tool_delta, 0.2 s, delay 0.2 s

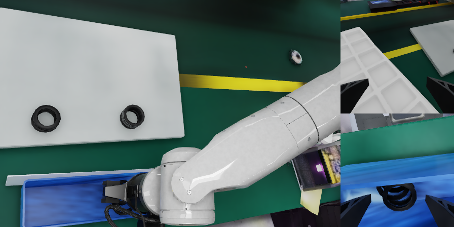R 236 666 79, 0 100 6, -100 0 -1, 75. L -238 563 78, 21 56 80, 97 -1 -24, 90. Camera 717, 42 84 34, 89 -45 0

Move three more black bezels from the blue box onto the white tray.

R503498527501500501459
